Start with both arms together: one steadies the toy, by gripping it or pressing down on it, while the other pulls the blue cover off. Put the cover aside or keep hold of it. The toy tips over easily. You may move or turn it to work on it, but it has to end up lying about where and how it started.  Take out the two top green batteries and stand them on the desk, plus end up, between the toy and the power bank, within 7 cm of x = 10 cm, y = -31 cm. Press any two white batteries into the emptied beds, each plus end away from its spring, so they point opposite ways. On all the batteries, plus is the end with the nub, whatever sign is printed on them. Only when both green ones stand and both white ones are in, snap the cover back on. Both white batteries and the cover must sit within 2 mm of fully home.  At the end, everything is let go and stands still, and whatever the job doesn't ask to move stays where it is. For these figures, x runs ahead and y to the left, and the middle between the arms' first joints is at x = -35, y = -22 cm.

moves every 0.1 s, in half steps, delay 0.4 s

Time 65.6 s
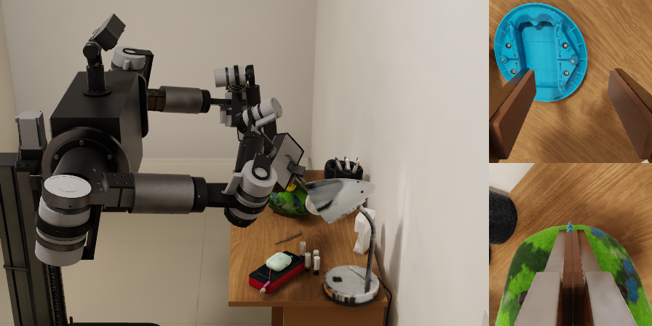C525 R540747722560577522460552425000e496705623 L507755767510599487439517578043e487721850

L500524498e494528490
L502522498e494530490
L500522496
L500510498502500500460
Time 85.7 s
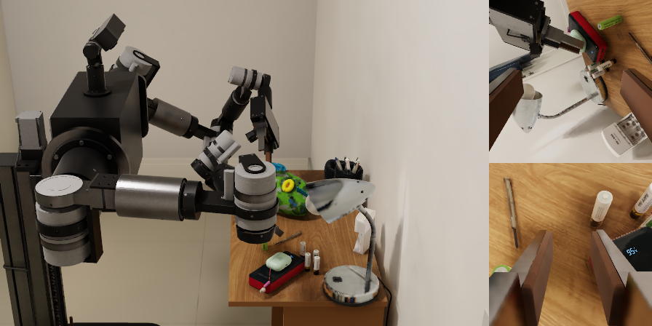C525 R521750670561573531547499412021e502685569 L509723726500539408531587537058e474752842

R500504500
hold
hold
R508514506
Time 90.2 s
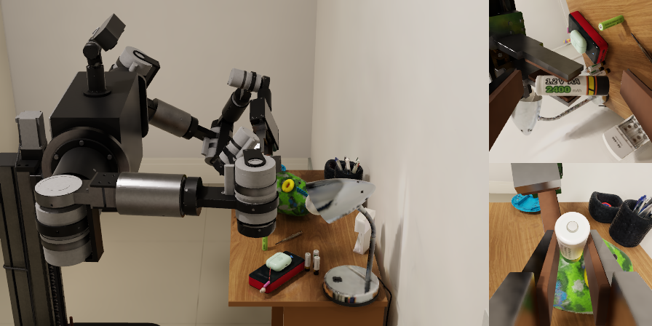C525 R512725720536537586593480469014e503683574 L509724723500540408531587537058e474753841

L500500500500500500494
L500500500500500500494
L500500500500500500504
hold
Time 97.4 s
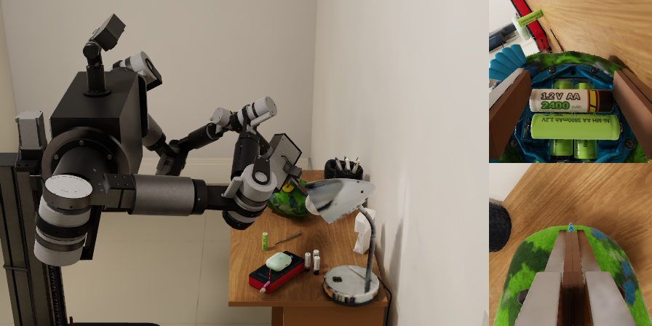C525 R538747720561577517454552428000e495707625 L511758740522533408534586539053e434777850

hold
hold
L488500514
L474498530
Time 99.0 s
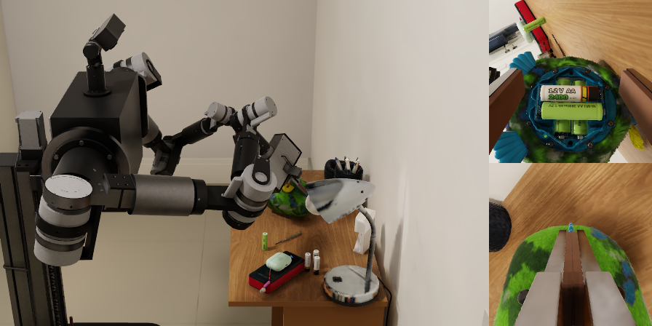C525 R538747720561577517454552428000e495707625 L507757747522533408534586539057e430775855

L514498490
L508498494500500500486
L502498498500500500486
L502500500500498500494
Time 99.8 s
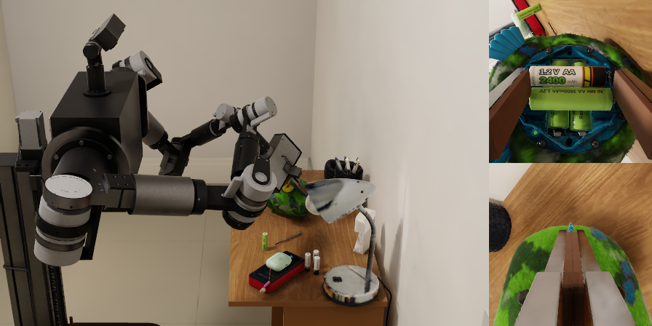C525 R538747720561577517454552428000e495707625 L513757743523534409534585540049e436775852

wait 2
L498500502
L496500504
L490502506
L486502510
L478502516
L470502520
L482502512
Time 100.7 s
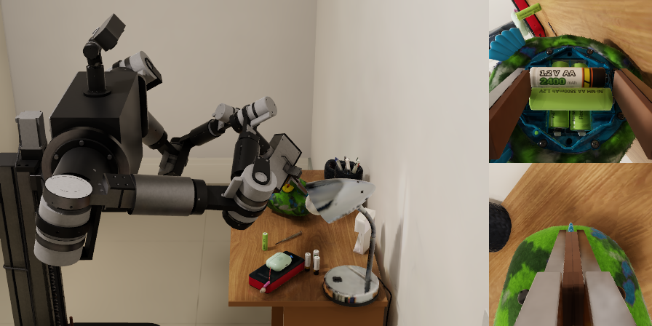C525 R538747720561577517454552428000e495707625 L512757743523533409534585540049e435775853

L498502502
L500500500
hold
R500500500500500500526
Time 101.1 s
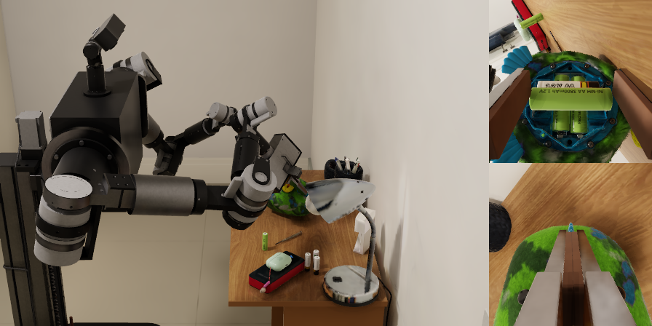C525 R538747720561577517454552428000e495707625 L508757747523534409534585540049e431775855

R500500500500500500526
R500498500500500500510
hold
hold
hold
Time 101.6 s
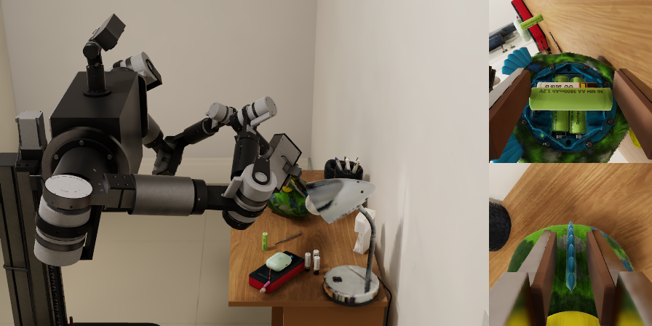C525 R538747720561577517454552428021e495707625 L508757747523534409534585540049e430775856

R494490498 L498486504496494518500
R486482496 L494472508492488536500
R478472496 L494458506487480558500
R474464494 L494450504483472578500
R472462492500494496500 L500452492483472580500
R472464490498486492500 L504458482483472582500
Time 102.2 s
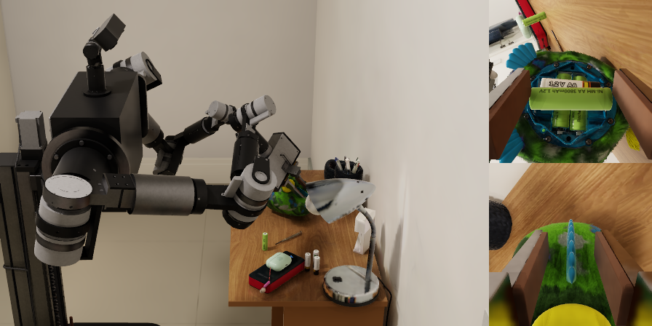C525 R537746720561577517454552428026e496707625 L507755747523534409524589539049e431775856

R474468488496474484500e518474458 L506460480483470582500
R476470486496464476500e523476440 L508462478483470582500
R480472484496462474500 L510466474483470584500
R480474486496460474500 L510468472483470584500
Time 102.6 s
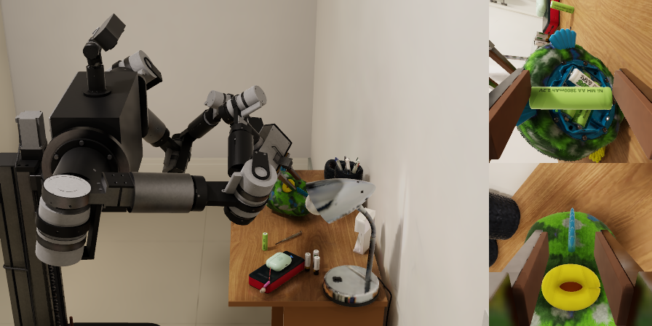C525 R531738718562576519458553426026e497703623 L506746747521535409461588525049e439772855

R480476484496458474500 L512468470483468582500
R482476482494460474500 L514472468485468582500
R482476484494460474500 L516476466485470582500
R480478488496460474500 L518480464485468582500
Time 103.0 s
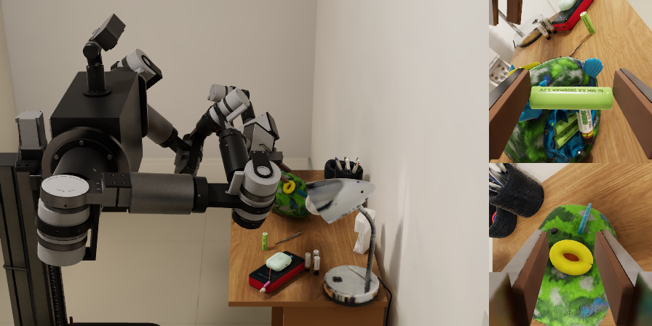C525 R525732716567565536490556417026e501700611 L508738742519537409410545499049e449770849

R480484490496460474500 L518484464487468584500
R480488494496460474500 L520486462487470584500
R480496504496460474500e499478438 L520486466487468584500
R480502512494460474500e497476448 L518488470487466584500
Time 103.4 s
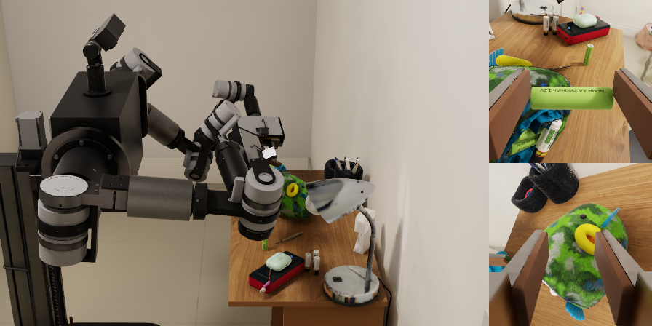C525 R520726714564553556529551419026e504697594 L511732734517537409406479474049e458768840

R484506512494466476500 L516490478489468580500
R486510514496472480500 L510492486489470576500
R490508510498480488500 L506492492491478554500
R494504506498488492500 L504496496496486536500
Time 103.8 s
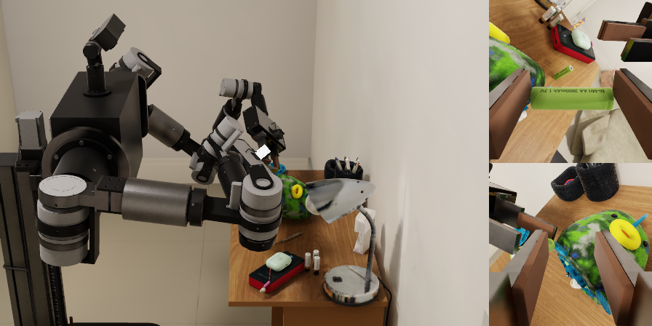C525 R515724715552543574563539433026e504694580 L515728727515538409450424460049e466766831

R498502502500494496500 L502498498498494518500
hold
Re500488502
Re500488504
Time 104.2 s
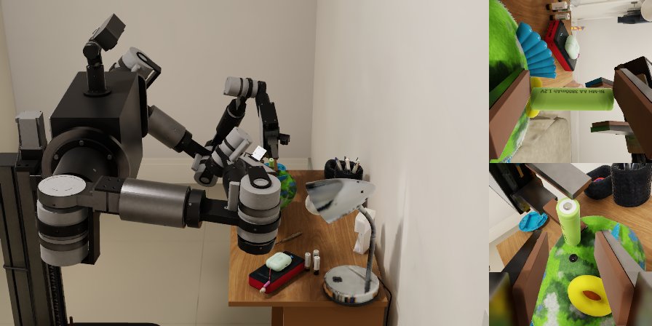C525 R511725717541538583580528447026e504692574 L517727724514539409501408460049e469766825

hold
hold
hold
hold
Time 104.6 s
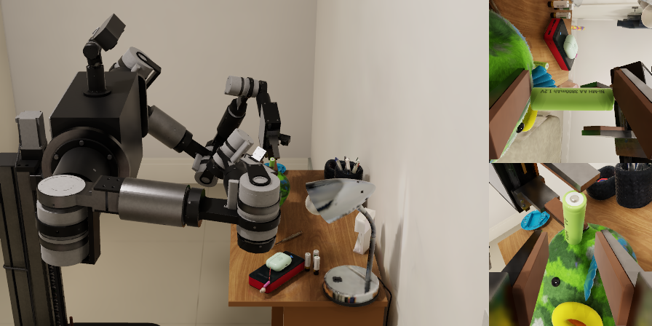C525 R511725717540538583581528448026e504691573 L517727724513539409506408461049e469765824

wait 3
R510508514
R518514530498502498500
R516514532
R514514532
R508508516500500500482
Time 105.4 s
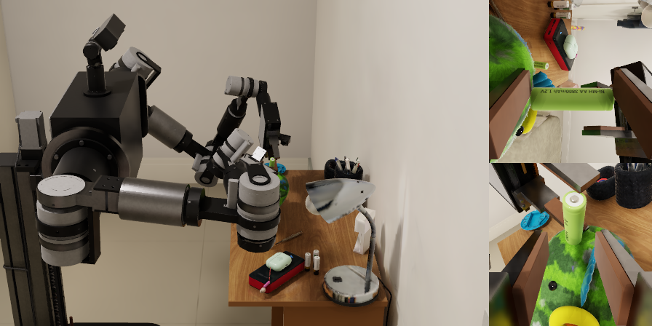C525 R512726719541538583581528448026e504691575 L517727724513539409506408461049e469765824

R502502502500500500482
R500502500500500500495
hold
hold
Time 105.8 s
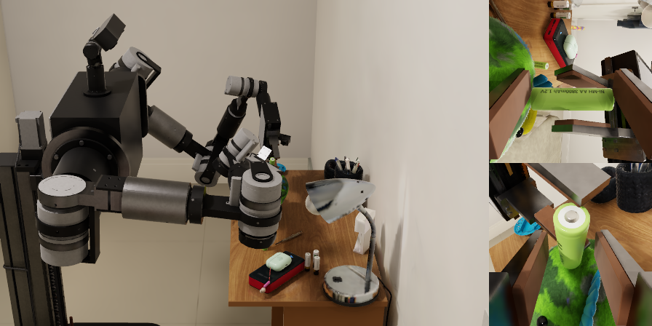C525 R515728724542538583581527447020e504693580 L517727724513539409506408461049e469765824

R500500500500500500504
hold
hold
hold
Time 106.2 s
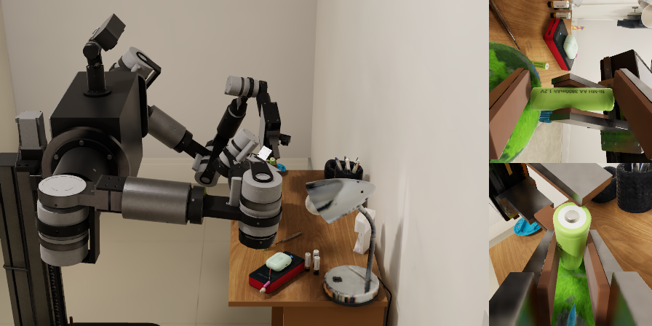C525 R515728725542538583581527447014e504693580 L517727724513539409506408461049e469765824

hold
hold
L500500500500500500514
L500500500500500500509
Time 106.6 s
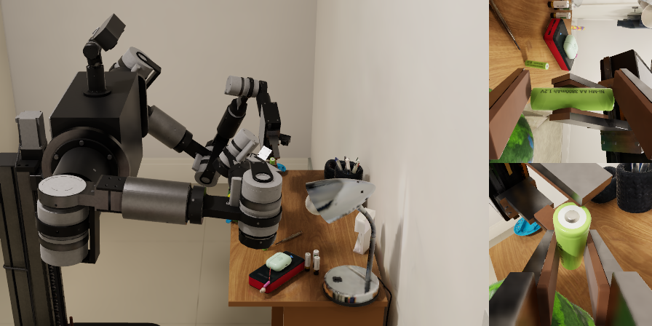C525 R515728725542538583581527447014e504693580 L517727724513539409506408461049e469765824

hold
hold
hold
hold
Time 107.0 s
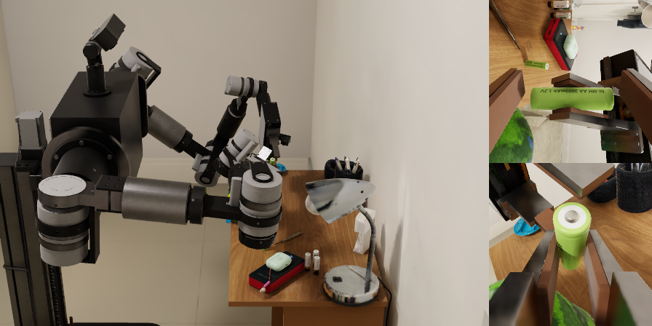C525 R515728724542538583581527447014e504693580 L517727724513539409506408461058e469765824

hold
R490492482 L500498502
R482482462
R487500434492520504500 L500498504
R489522412484540506500 L498498508
R489534414482546508500 L498496508
